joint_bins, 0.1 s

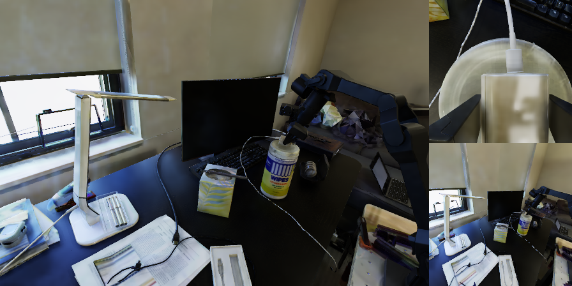R joints -28 127 131 -79 -15 -43, 444 -190 235, 35 11 -93, 28 -96 0, 38. Camera 242 549 558, 51 -73 -45, -79 -61 8

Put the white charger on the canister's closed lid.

128 128 128 128 128 128 99
